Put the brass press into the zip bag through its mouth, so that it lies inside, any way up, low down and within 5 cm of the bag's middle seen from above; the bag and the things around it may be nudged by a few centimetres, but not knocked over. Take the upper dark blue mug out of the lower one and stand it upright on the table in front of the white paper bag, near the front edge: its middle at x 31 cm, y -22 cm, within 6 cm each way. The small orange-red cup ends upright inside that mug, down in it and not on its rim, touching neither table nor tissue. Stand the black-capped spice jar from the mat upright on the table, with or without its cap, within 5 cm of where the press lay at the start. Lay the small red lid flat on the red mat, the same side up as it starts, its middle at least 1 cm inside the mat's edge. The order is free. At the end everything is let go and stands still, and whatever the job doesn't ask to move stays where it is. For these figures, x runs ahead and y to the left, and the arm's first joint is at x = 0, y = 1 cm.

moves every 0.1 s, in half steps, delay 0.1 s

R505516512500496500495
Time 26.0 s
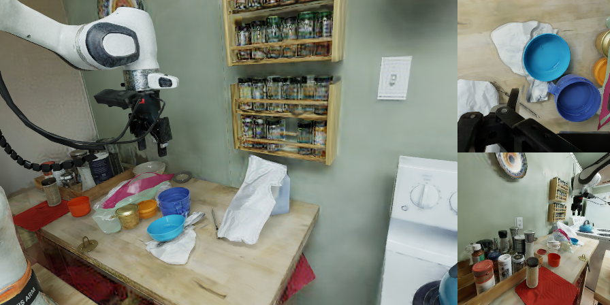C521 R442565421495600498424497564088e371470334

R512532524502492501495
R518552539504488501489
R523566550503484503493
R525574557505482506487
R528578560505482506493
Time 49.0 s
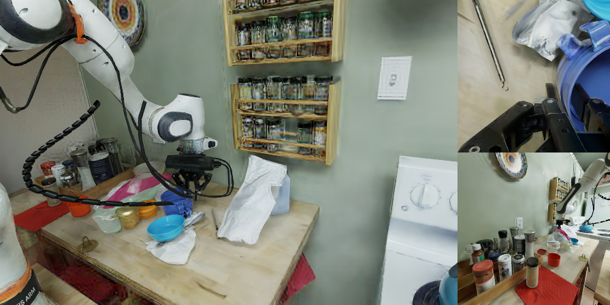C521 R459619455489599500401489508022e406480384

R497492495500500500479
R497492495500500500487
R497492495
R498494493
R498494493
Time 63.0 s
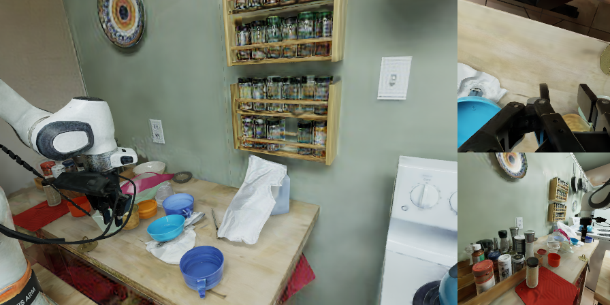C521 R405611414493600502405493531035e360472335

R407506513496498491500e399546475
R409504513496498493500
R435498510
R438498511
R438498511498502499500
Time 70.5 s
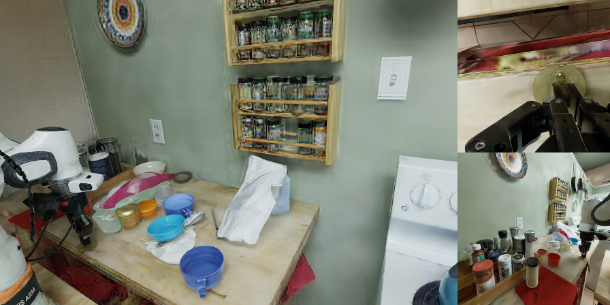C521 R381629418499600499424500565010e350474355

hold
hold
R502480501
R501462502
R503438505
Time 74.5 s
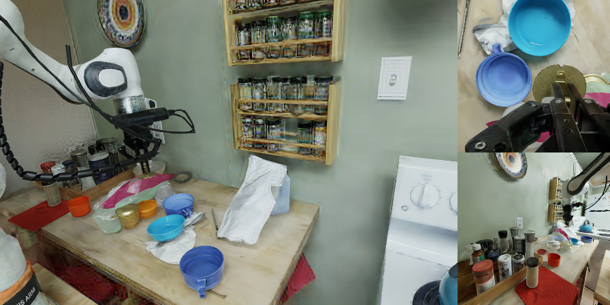C521 R430584441507599489410501457010e366470356

R514522531502488507490
R512522531502488507490
R506522529502490507490
R501520525504490507490
R498520522504492507490
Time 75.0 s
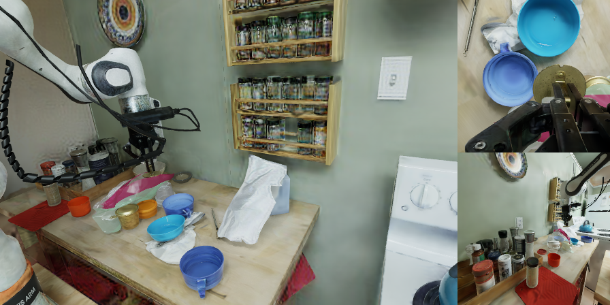C521 R432584442507599488411501455010e369469358

R496520520505492506490
R494518519505492506490
R494518519505492506490
R495518517503494505490
R494514513503496505490
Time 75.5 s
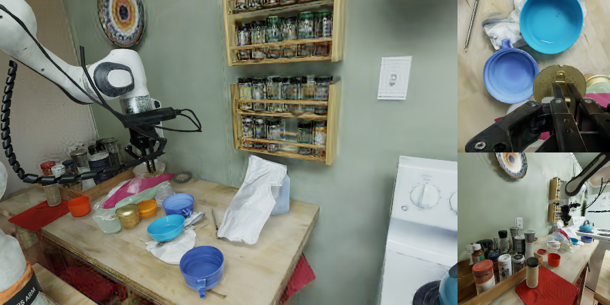C521 R432585444506599489412500453010e370469358

R495508509
R496502505
hold
R498496499
R499496498
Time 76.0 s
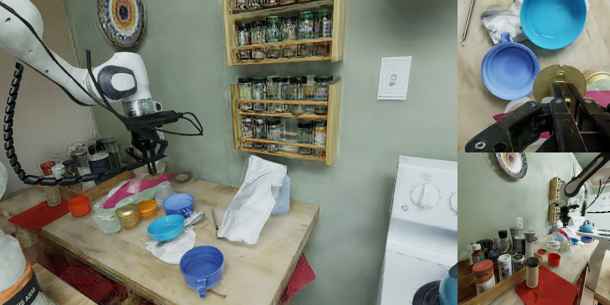C521 R432587445505599490413499451010e373469359

R497498497
R497498497
R497498497
R497498497
R497498497
R499498498
R499498496
R499498496
R499498496
R499500496
R499500496
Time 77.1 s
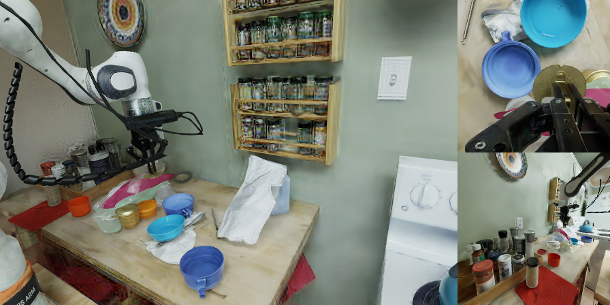C521 R432586446505599491412500452010e372469359

R500502494
R499502496
R499502496
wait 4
R490508507494500498490
R479516515491500495490
R472524523488500492490
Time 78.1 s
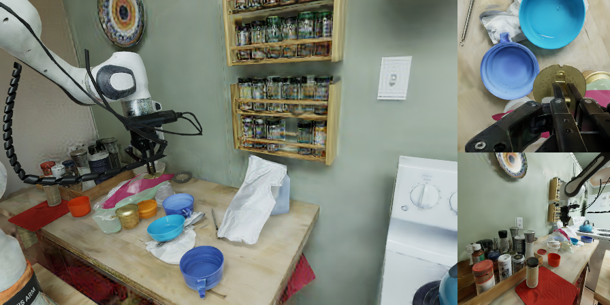C521 R431587445505599490413499451010e372469359

R470530531486500492490
R470532539486502492490
R475530545487502494490
R475524551485504494490
R476518555483504493490
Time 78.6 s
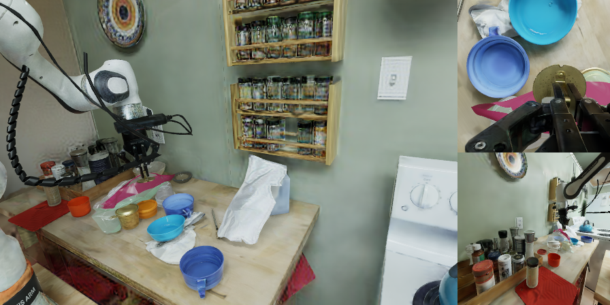C521 R424592448511598481413500450010e376469363

R475514559481504493490
R471510563482504491490
R471510564484504491490
R471508564484504491490
R471510564483504493490
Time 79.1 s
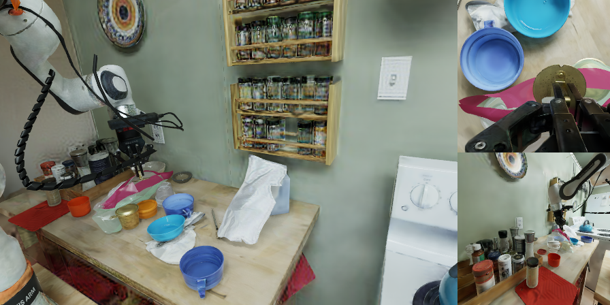C521 R418592453518594469413500450010e387471371

R473510565484504491490
R479516558496504499490
R487522552509504505490
R499526539521504512490
R505526533533504516490
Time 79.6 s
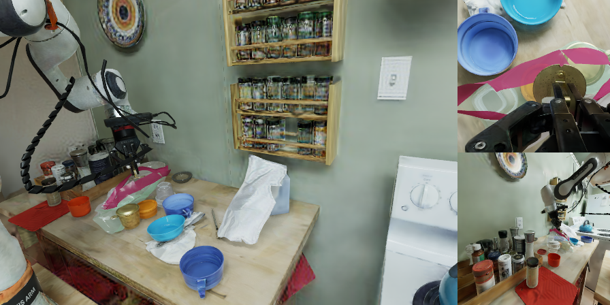C521 R413594459518592465413498450010e395474377

R506526523538504519490
R510524509541502518490
R510520501541502516490
R511518497540500514490
R512512495531500507490
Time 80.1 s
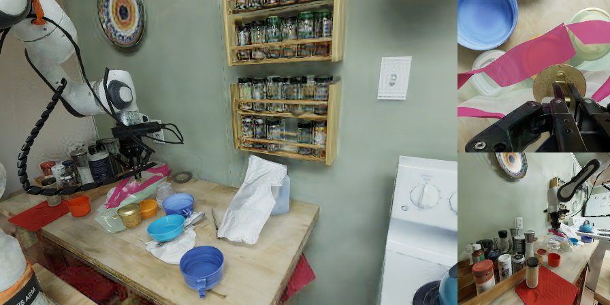C521 R412600463501599488413495452010e391472372

R514510496528500504490
R513510499529500506490
R512510501527500506490
R515512500527502506490
R515512500526502505490
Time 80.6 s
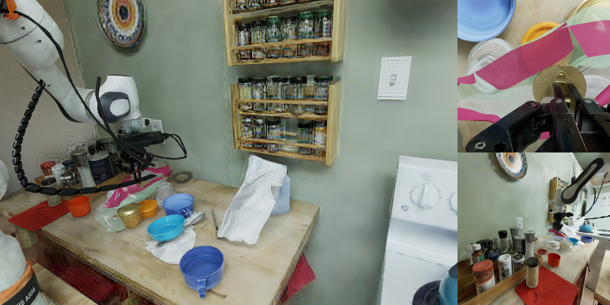C521 R412602463493600505413496451010e384470368

R512508501520500504490
R510504501513500499490
R507500504507500498490
R504498507
R504498509
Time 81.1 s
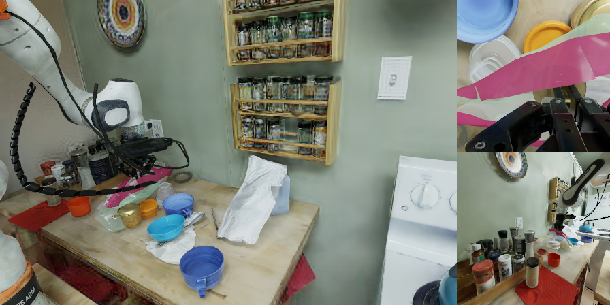C521 R414604462491599511413497451010e382470367

R504498509
R500500506
hold
hold
hold
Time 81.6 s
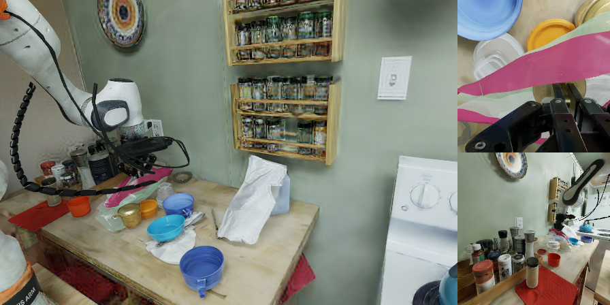C521 R414603463492599513413499451010e382470367

hold
hold
R501502502507500504490
R503506503514500508490
R506508500523500513490
R511512497529500515490
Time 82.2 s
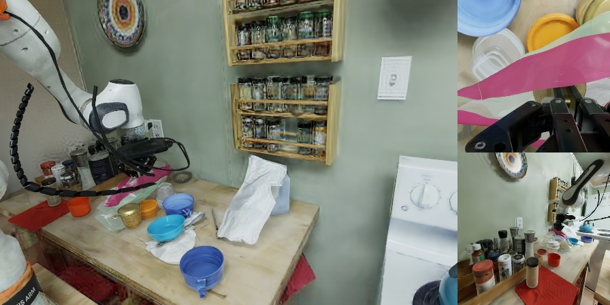C521 R414604464489598518412499452010e382470367

R512518495524498511490
R509522496517498507490
R504530499509498505490
R500542500
R499554498
